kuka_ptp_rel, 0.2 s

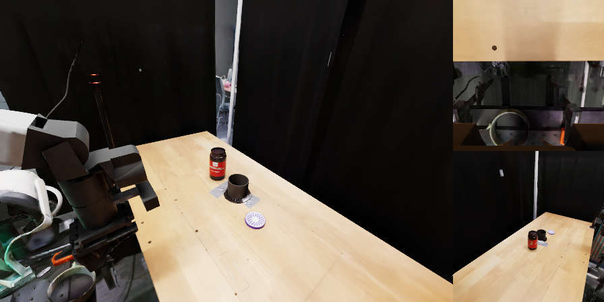R joints 0 87 64 -62 0 -4, 229 -2 105, 7 -1 -100, 7 -100 1, 34. Camera 321 -329 480, 49 74 -47, 85 -53 5

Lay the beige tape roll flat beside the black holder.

PTP_REL {A1 -0.56, A2 -1.62, A3 -2.83, A4 0.16, A5 -0.18, A6 -0.15}
GRIP(33.1)
